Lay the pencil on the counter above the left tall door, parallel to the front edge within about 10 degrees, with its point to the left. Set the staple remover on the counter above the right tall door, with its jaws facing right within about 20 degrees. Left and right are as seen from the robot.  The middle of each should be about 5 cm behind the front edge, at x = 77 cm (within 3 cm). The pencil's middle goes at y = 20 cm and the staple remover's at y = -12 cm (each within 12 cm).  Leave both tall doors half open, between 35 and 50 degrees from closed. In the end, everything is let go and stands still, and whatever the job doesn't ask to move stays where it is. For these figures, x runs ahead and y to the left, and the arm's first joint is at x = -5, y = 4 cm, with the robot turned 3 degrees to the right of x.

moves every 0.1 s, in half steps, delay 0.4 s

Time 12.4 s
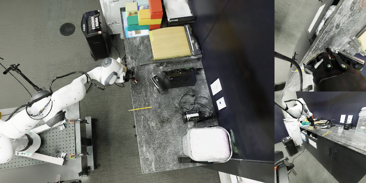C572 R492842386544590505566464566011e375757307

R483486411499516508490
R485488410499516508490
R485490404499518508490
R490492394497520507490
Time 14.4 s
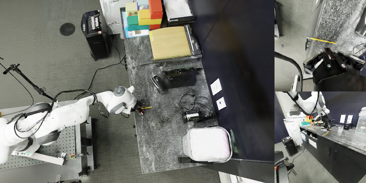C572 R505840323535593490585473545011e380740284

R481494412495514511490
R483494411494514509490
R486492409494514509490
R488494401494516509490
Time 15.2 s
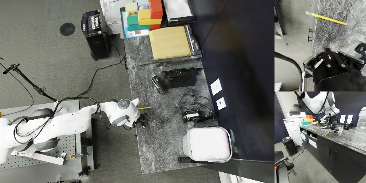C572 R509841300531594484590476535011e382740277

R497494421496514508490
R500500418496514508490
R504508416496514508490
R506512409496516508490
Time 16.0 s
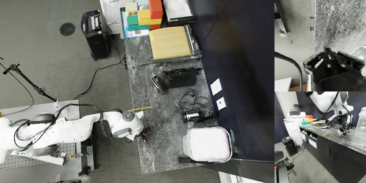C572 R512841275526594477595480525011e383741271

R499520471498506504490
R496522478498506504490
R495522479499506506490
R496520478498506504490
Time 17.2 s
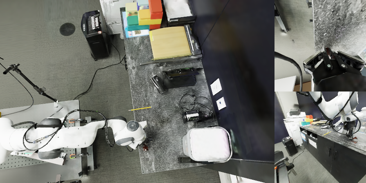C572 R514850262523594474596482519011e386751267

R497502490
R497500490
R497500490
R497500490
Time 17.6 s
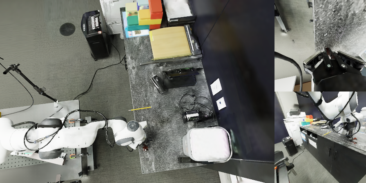C572 R514851262523594474597482519011e386752267

R497500492
R496500495
hold
hold
hold
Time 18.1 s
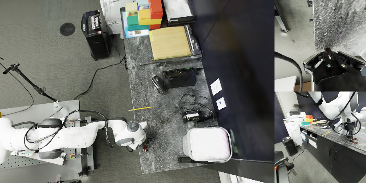C572 R514851261522594473597482518011e386752267

R497500500500502503523
R497500500500502503523
R498500501500502500522
R500500503500500500513
R500502503
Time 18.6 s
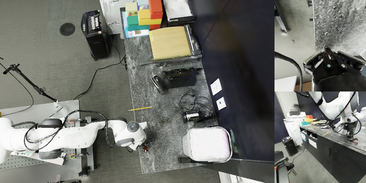C572 R514851260522594473597482518012e386752267

R500502503
hold
hold
hold
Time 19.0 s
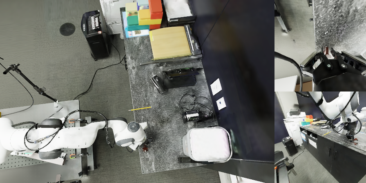C572 R513851260521594473597483517034e386752267

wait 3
R500492503
R498486504
R493470507
R488456511
R481436518500498503500
R471424525498496504500
R464426536499488508500
R457434543498480511500
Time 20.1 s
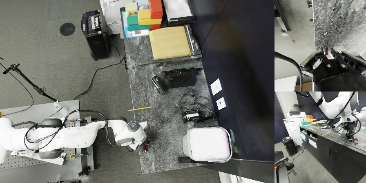C572 R514850261522594473597482517034e386752267

R455452550498468514500
R454468553497458517500
R456482556496450518500
R459490559494446519500
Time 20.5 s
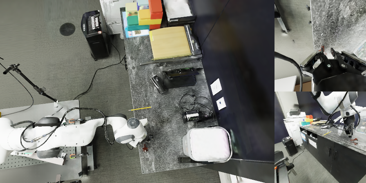C572 R514841266523594474596482519034e385747268

R462492560494444519500
R466492559496442518500
R468490558494440516505
R469490557493440515505
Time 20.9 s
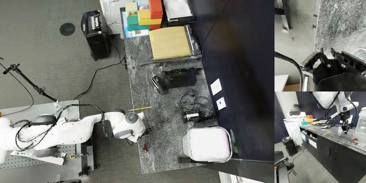C572 R512837274522595478593486533034e383743270

R471490555495440514505
R473490554495440514500
R473490554494440512500
R475492555495440511500
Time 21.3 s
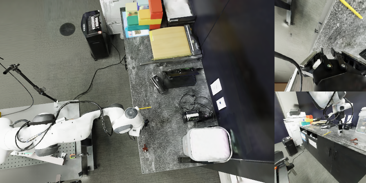C572 R509837287520597484580494559037e383742271

R480492554494440509500
R481494553496440508500
R484496553496440508500
R487498554496440505500
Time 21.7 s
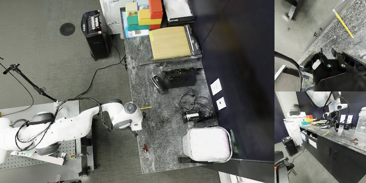C572 R506837297518598489564497577040e383742273

R490500554496440505505
R491500553498442504505
R497502534497456502500
R501502529496460501500
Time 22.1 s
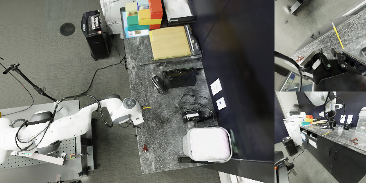C572 R503836308516599494540499592040e382741274

R502500523496462501500
R502500523496464501500
R503500518496472498500
R503500515496474498500
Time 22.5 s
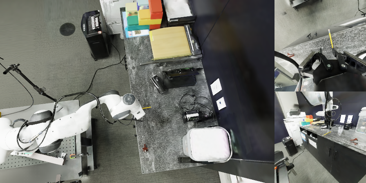C572 R501836319514599499514499599045e383743275

R504500512496476498500
R505500514496476498500
R504500512496478498500
R505500506493482497500
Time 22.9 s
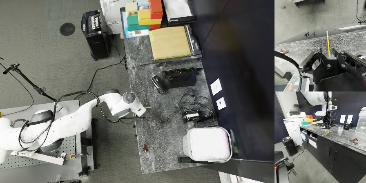C572 R500836323513599502500498600045e383744276

R505500506493484497500
R503498508493482497500
R504498505496484498500
R504498499496488498500
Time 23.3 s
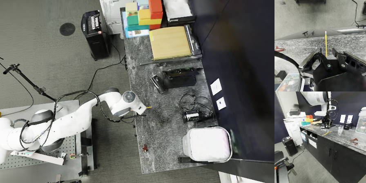C572 R499836326513599504492497600045e383745277

R505500494493490497500
R505500494493492497500
R505500494493492497500
R505500494495492496500
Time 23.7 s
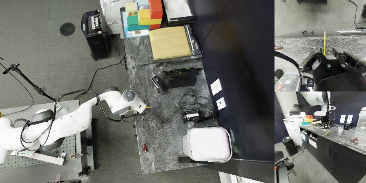C572 R499836328512599504488497599045e383746277

R504500495496494498500
R503500498
hold
hold
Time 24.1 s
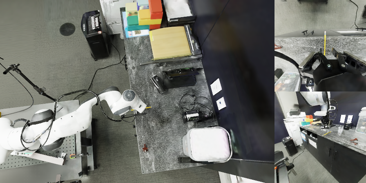C572 R499836328513599503486498599045e383746277

hold
hold
hold
R500504500
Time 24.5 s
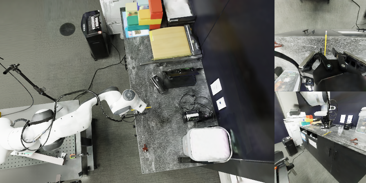C572 R500836327513599502484500599045e383746277

R501510502
R504522502500500497493
R508534504500500497493
R512546506501500494489
R519556509501500492495
R523558508503500490494
R525556507503502490500
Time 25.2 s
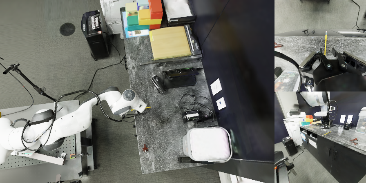C572 R500837327513599502484500599041e384747278

R524546505501502492500
R522538504501502492500
R522528504501502492500
R521522502501502492500
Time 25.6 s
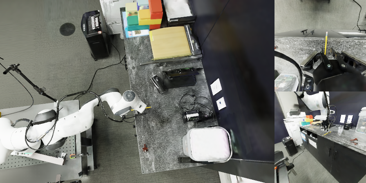C572 R500844328513599502483500599033e385751278

R521518502501502494500
R518516502501502494500
R518514502501500494500
R516512501
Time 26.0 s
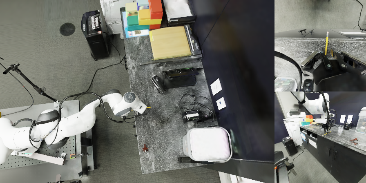C572 R501851329514599502483500599031e385756279

R513508501
R512506499
R512502499499500496491
R510500500499500496491
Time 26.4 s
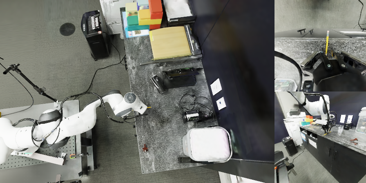C572 R502853329514599503484499599031e386759280

R509500499499500496493
R509500499
R507500500
R506500501
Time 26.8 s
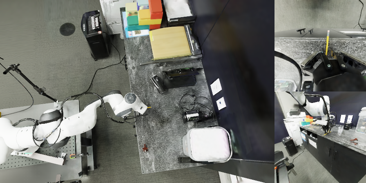C572 R502854329514599503483499599029e386760280

R504500502
hold
hold
hold
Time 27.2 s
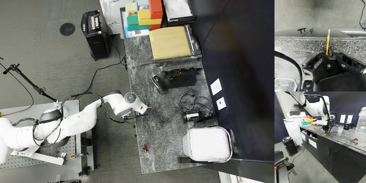C572 R503854328516599502483500599022e386760281

R497502502503502500479
R497502502503502500479
R496502501501502502482
R496502501501502502492
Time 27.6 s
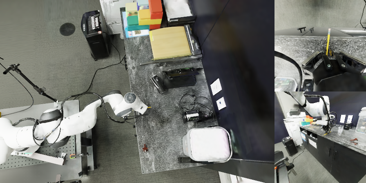C572 R504854328517599502483501599022e386760281

R494502499501500502494
R494502499501500502494
R494502499500500500494
R494502499
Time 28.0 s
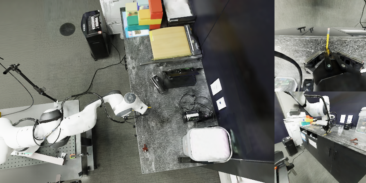C572 R504854329517598503483500599007e386760281

R494502499
R493502497
R493502497
R493496497
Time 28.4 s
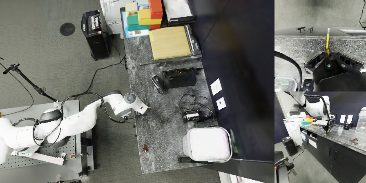C572 R504854329517598503483500599007e386760281

R495490496
R496476498
R499462498
R500448497
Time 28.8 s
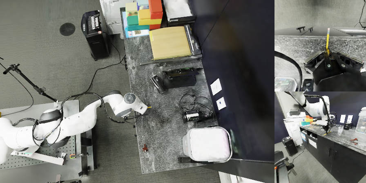C572 R504854329518598504483499599007e386760280

R502436499
R499440498
R496448498
R493462497
